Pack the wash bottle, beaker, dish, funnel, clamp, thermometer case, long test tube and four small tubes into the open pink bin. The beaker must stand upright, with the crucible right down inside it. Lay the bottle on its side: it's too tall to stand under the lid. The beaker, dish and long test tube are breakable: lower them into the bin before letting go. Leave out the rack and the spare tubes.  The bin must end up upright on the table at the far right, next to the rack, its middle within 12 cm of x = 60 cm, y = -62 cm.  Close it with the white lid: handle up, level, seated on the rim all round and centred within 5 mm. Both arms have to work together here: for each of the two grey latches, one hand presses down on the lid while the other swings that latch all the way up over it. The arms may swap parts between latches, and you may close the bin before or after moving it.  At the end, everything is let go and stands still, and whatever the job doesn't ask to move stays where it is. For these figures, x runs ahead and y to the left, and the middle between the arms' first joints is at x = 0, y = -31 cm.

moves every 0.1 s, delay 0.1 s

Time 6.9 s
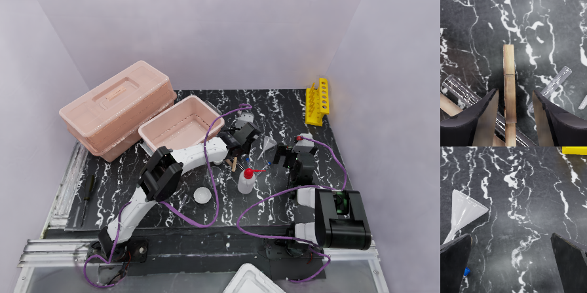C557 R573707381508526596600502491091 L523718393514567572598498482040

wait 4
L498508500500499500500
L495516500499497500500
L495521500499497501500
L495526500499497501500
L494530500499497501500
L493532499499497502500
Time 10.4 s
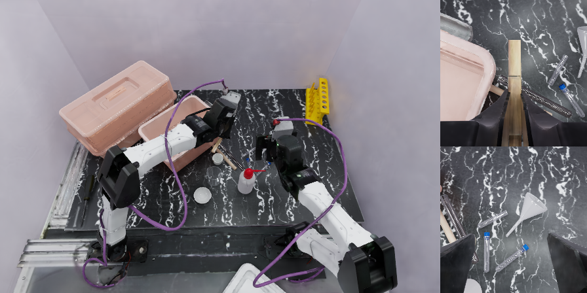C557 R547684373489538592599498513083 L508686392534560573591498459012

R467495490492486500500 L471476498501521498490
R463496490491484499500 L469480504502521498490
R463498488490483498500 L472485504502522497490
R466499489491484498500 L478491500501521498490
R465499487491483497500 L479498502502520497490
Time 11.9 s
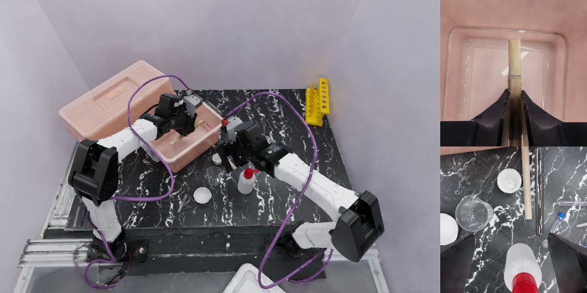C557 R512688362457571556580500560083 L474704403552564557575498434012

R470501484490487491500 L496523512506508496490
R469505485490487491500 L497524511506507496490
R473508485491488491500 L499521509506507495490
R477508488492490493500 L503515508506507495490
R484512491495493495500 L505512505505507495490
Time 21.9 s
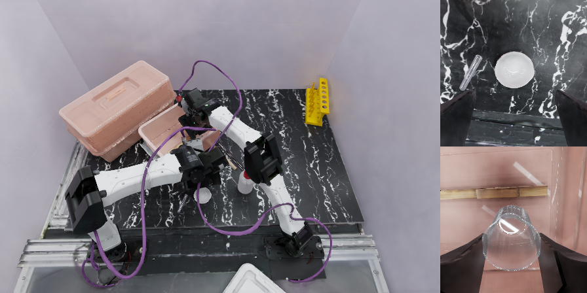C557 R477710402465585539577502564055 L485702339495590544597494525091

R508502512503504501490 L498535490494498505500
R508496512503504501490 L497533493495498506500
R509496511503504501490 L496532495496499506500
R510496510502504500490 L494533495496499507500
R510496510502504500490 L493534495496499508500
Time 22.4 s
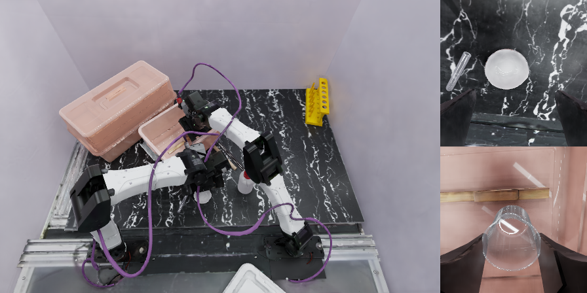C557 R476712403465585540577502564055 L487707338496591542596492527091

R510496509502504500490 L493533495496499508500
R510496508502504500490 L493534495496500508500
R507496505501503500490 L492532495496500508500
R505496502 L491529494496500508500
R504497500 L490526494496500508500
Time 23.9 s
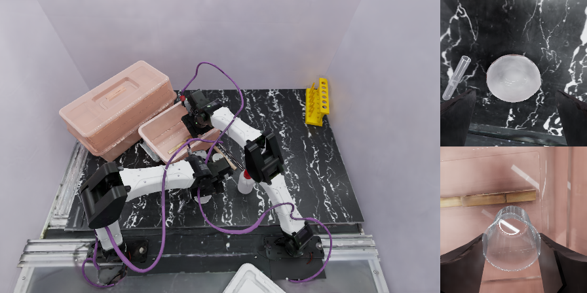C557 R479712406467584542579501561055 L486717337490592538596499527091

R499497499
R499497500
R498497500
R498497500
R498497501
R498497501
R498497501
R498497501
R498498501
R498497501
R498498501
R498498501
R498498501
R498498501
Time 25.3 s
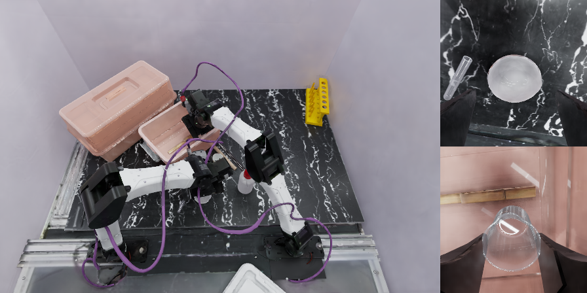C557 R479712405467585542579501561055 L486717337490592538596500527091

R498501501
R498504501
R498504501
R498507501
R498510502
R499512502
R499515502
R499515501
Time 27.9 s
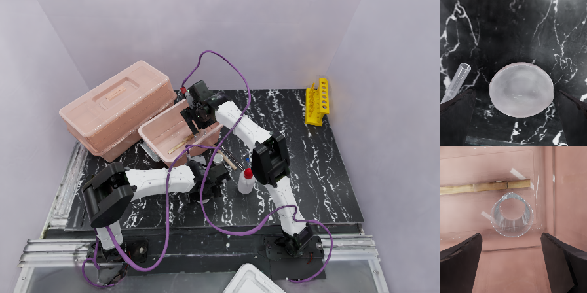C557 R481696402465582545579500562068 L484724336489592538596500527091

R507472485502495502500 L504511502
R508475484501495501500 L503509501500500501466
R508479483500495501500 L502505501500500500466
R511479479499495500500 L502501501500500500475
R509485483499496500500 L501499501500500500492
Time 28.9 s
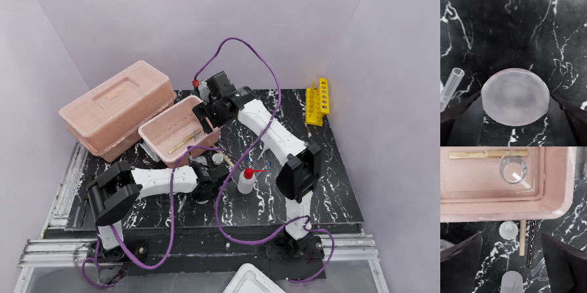C557 R494675389458579545575501566064 L485727337488592537596501528065

R516526499498499502476
R520530500495500503500 L502489501
R520529501495500504500 L502478501501500499490
R517527499494499505500 L501474501
R520529498491499505500 L498464504
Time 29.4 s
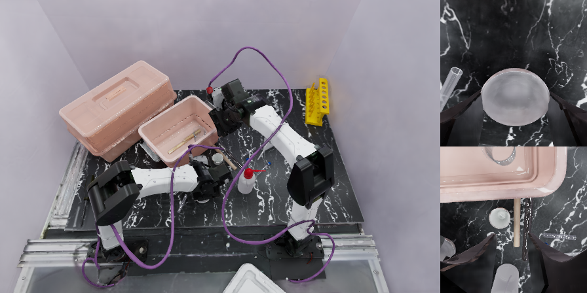C557 R505684386459581541577507564035 L486725337489592538596501528065

R519530497489498506500 L495454506
R516529496489498506500 L495451507
R518531493488497505500 L490448513501500498490
R516531492488497505500 L484449516
R518535490486496505500 L480449519
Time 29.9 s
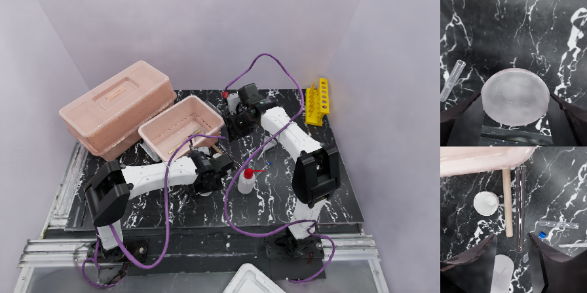C557 R515692386456584533578517560035 L488713341490592539596499528065

R512530491488496504500 L484460512
R511534490487496504500 L485460510
R509539489486496504500 L484459510498503500490
R512548486483496504500 L484451515498503500490
R509543488485497503500 L487461511
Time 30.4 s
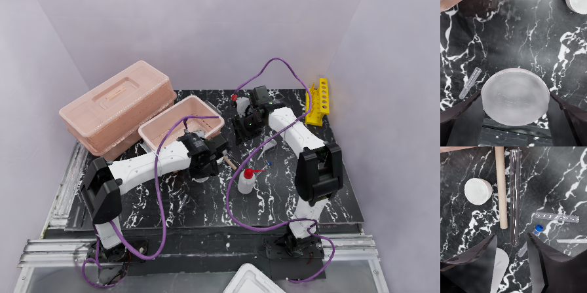C557 R522697385452584526576525559035 L484700349490591540596498529065

R502541490487497502500 L485466510497502500490
R492538491490497502500 L482471509496502502490
R488539492492496502500 L481467514496501502490
R485543493493497502500 L477468521497499501490
R483543494494497502500 L472474522496497502490
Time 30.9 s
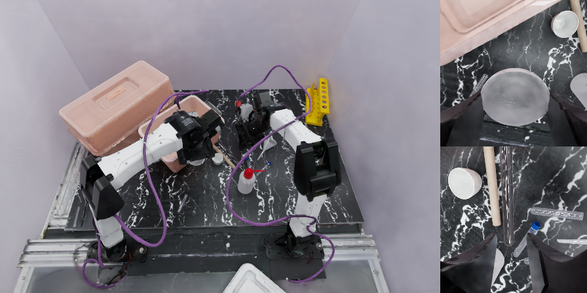C557 R525705384451585520576530557035 L481686358491591541595496531065

R482539496494497502500 L471482518495497502490
R485531497495498502500 L469489519495495502490
R488525497495499502500 L468493520495494502490
R491521495494499502500 L473495516496494501490
R492520493494499501500 L473502520497493500490
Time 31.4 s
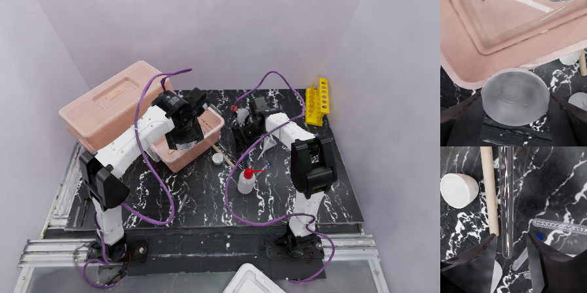C557 R522711385451585519575530559035 L470681369485591539592498540065

R492520492494499501500 L473508520497492500490
R492520492493499501500 L478508518497493499490
R493519492494499501500 L483519518498493499490
R495513494495499501500 L489527518499493498490
R498505497 L494526514501495497490
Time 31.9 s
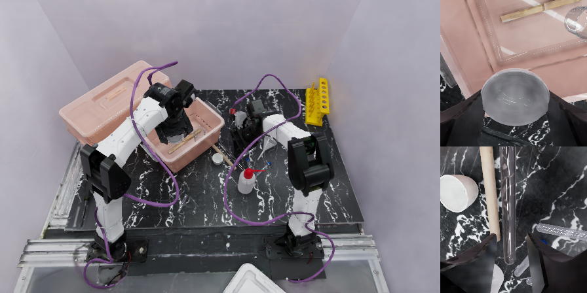C557 R521715383450586515575533558035 L461685377478592534586502550065

L497533513501495497490
R500497501 L500538513502494497490
R500498502 L503533511502495496490
R500498502 L503535512503494496490
R500498502 L503538514503493496490
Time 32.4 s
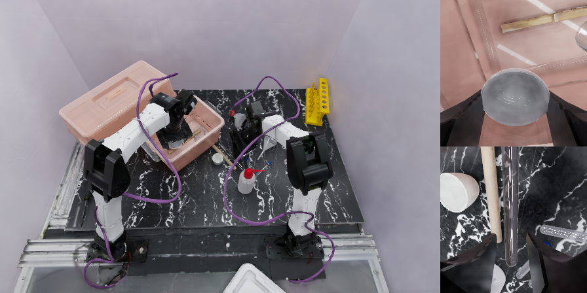C557 R520716382450585513574535557035 L459698380476592531584503555065

R500498502 L502534512503494497490
R500498502 L502536512502494497490
R500498502 L501532511503494497490
R500498502 L500529510503494497490
R500498502 L499522508503495498490
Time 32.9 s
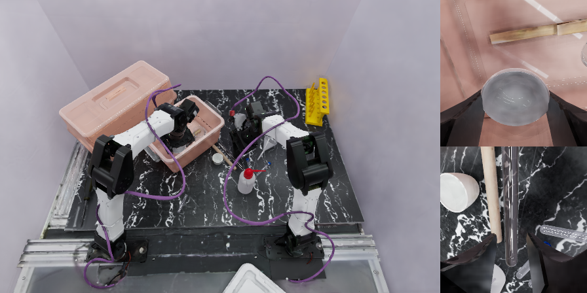C557 R520716382450585513574535557035 L460712382476592530581502559065

R500498502 L500518506503496498490
R500498502 L500515504502497498490
L499515502502498499490
L499514501
L499513499
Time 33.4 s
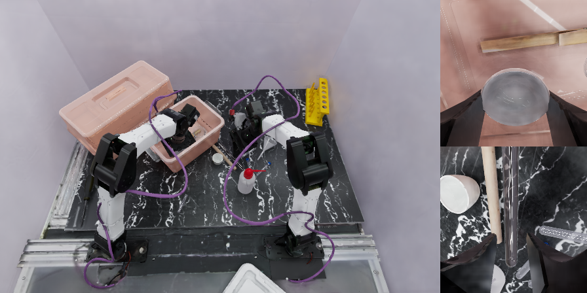C557 R520716383449585514574535558035 L461719384476592531579500561065

L500512499
L500511498
L500511498
L499509498
L499506498
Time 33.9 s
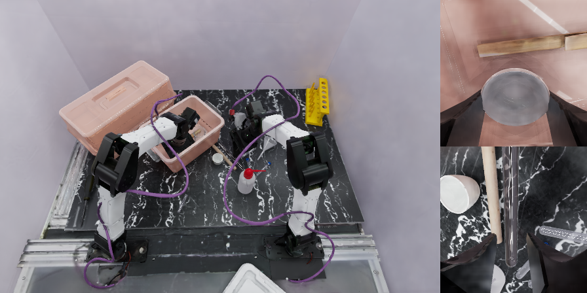C557 R520716383449585514574535557035 L461722383476592531579499562065

L499504498
L499502498
L498502498
L498502497
L498502497
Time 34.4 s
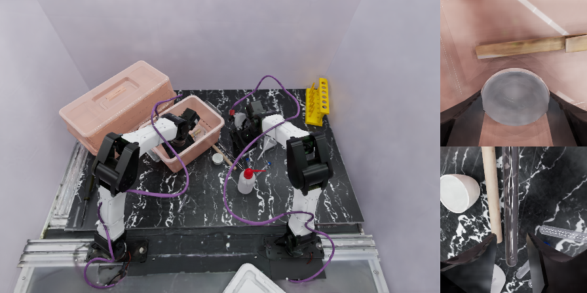C557 R520716383450585513574535557035 L461724384476592532578499562065

hold
L500497500
L501496501
L501496501
L501496501
L501496501
L501496501
L501496501
L501496501
L501496501
L501496501
L501497501
L501497501
L501497501
L500497501
L500498501
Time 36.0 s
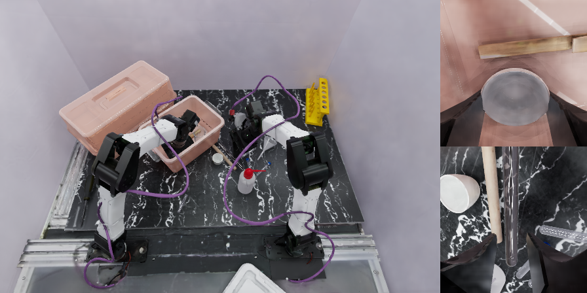C557 R520716383450585513574535557035 L460724383475592531578500562065

hold
hold
hold
hold
R498509497 L500500500500499500514
R495518494499500499500 L500500500500499500513
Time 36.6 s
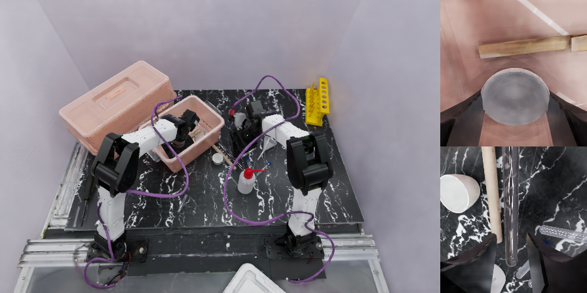C557 R520716383450585513574535557035 L460724383476592532578499562066

R493523493 L499486502500499500511
R493528490 L497472505
R495524490 L497459505500500503500
R497519493 L496453501500500505500
R498515495 L495454495499501508500
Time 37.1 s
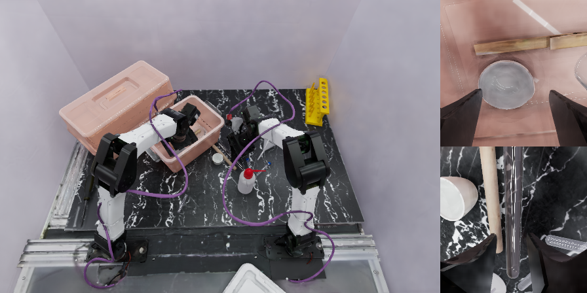C557 R518721381450586512574535558035 L462715386477591534578496563077

R499512496500501499474 L493456491498500509500
R499511495499500499474 L494458488497501510500
R500509495499500499482 L494463488496500510500
R500509495499500499492 L493468485496502512500
R500509495499500499492 L493473481495505513500
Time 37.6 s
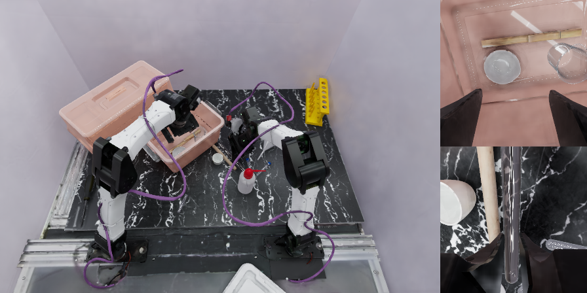C557 R517722381450586513574535558018 L463693388473587541579495562077

R500509495499500499492 L494482479494506514500
R500509495 L495488472496513513500
R501509494 L496491466498519512500
R502508494 L494499471497517510500
R505496497 L498494472502519505462
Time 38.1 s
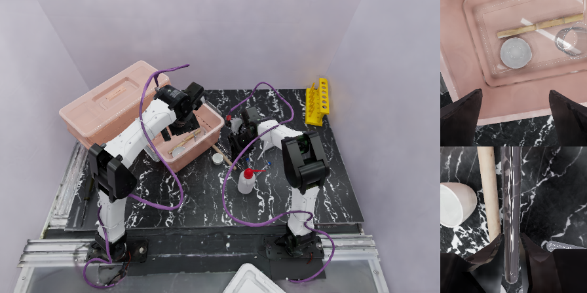C557 R517722382450585514574535557018 L463683378470585544585504552077

R508483500499500499490 L501495476505522502462
R510469501499503500490 L502505471504524502473
R512455503499506500490 L506505472504525500500
R511450505501507501490 L510505481504522499500
R511441504501512502490 L511509482503522498500
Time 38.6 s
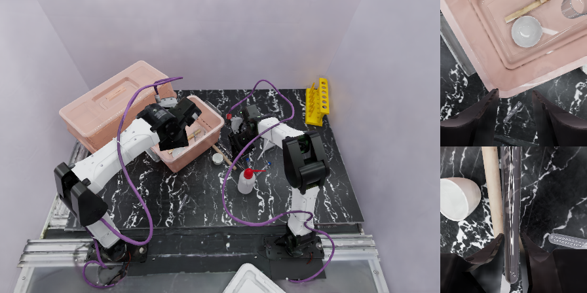C557 R518719381451586511576536555018 L461678365480581555595503530040

R510435501501517502490 L513513480502522498500
R509436499500518503490 L513515478501522498500
R508435497499520503490 L514516475501522498500
R509436496498521503490 L515518474502523497500
R509441495498521503490 L514522474502522498500
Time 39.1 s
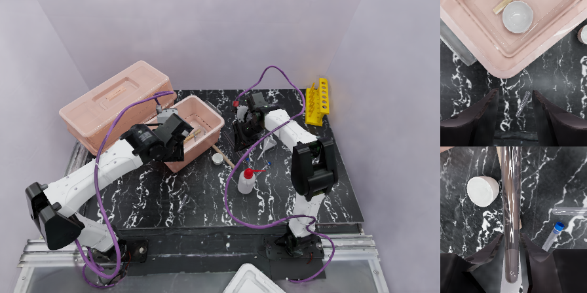C557 R519702382452586518583538541018 L461679355495578562600500507040

R510439495498522503490 L515528474502520498500
R510438494498523503490 L516532475503519497500
R510440495498522503490 L516535477503517497500
R507442495499523503490 L516540479503514498500
R503445494499524504490 L517541482505512497500
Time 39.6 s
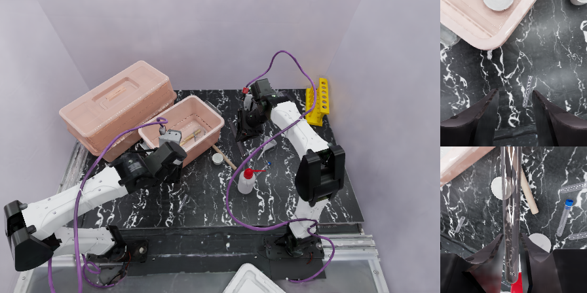C557 R520685382455586525589541520018 L462688343510575565599499486040

R502452495499522503490 L517539486504510497500
R492459498500522503490 L513541487505508498500
R481466500500522503490 L513538488507506497500
R477472500501520503490 L512536488507506497500
R471482504501520503490 L511537490506504497500
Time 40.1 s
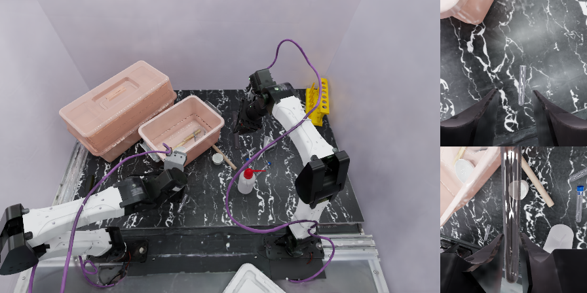C557 R517674382460585533590543497018 L465702334520572566596499472039

R469492510501520502490 L510536494505502496500
R472497514501518501490 L509532496505501496500
R467501519502518501490 L508532498503501497500
R466502522503519501490 L507529502502500497500
R470499521504517502490 L506527503
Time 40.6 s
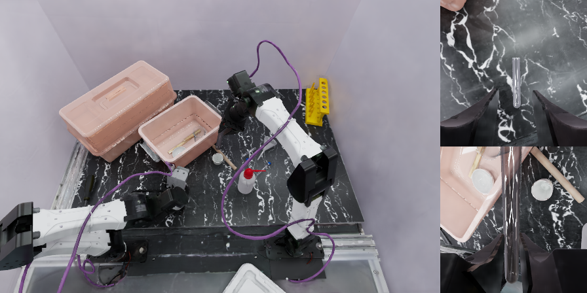C557 R504676382467587536588543479018 L466713331524569569595499468039

R467498521505517502490 L504522502
R466498521505518502490 L503515502
R470496521505517502490 L503510502
R467499520505517502490 L501511501
R467501520505518502490 L499512500
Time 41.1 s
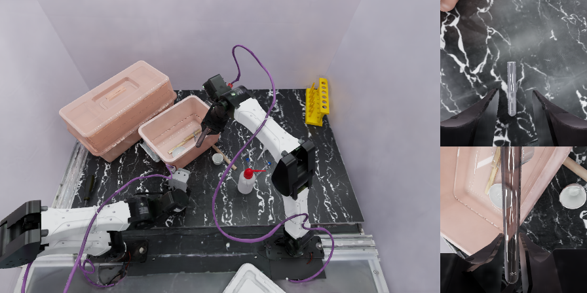C557 R489680386473587541584542466018 L468716331526567570595496468039

R472499520505517502490 L499513500
R472505519505517502490 L498512500
R474509519505517502490 L498507500
R479507518505516501490 L500502500
R477511521506515502490
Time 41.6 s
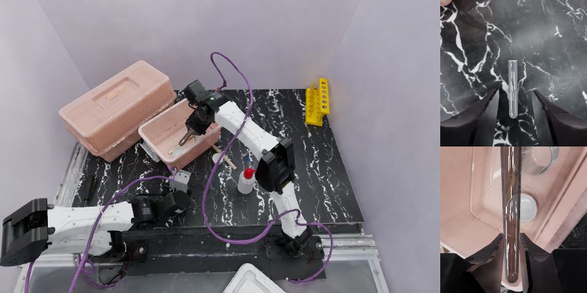C557 R476687390479586546577543453018 L467719331525568569595498468039

R477513522508515502490
R481511521508513502490
R481514523510513503490
R480515524511513504490
R483512524512512504490
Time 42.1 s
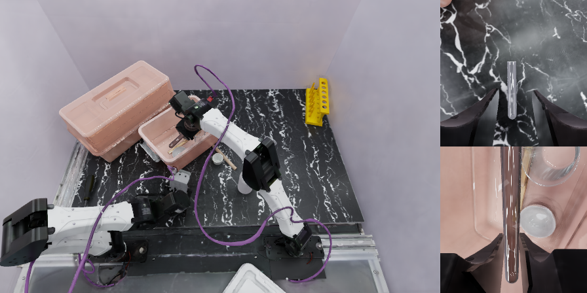C557 R467697394485585550571545445018 L468719331525567569595497468039

R483519524511512503490
R484527523511512502490
R486526522510511501490
R486526521510511501490
R487522521510511502490
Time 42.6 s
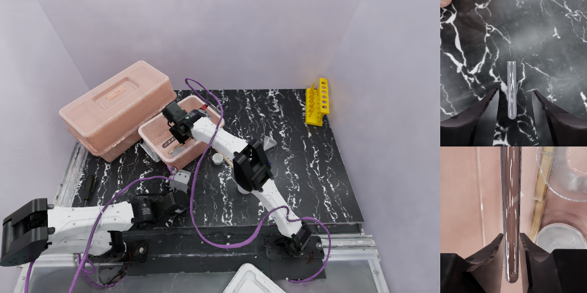C557 R460709399488580558564551442018 L468719331525567569595497468039

R487516521510511502490
R490504519510509503490
R492498517509507503490
R494493514509506503490
R495494513508505502490
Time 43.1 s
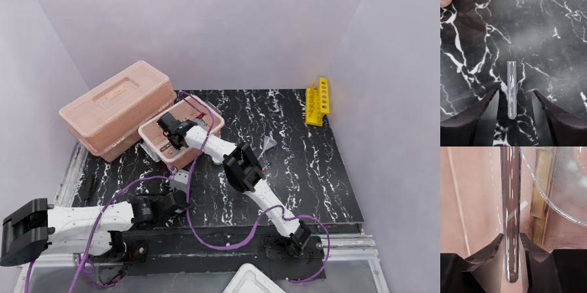C557 R455720401492578562559554440018 L468719331525567569595497468039

R496499511507505501490
R497498509506504500490
R498496508506503501490
R498497507505503501490
R499500505504502501490
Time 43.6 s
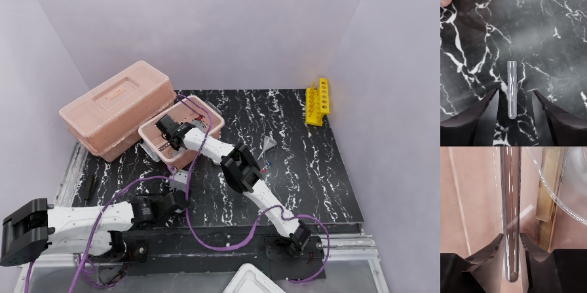C557 R454721402492576565557557441018 L468719331525568569595497468039

R500504504503502500490
R501505503503502499490
R502503503502502499490
R503503502502502498490
R503503502502502498490
